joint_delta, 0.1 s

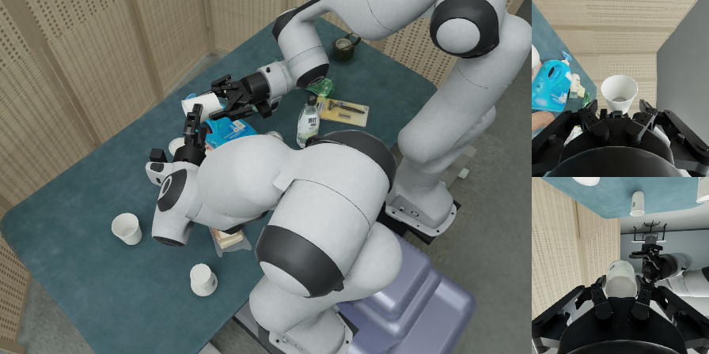R joints -14 -1 32 -146 120 110 -15, 469 86 314, 31 95 -1, -95 31 0, 57. L joints -4 -16 15 -163 -111 107 16, 454 129 315, 60 -80 0, 0 0 100, 85. Camera -111 491 1121, 35 -38 -86, -72 -70 1

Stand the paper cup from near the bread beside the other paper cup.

R500500500500500500500501 L471518479521453517507501
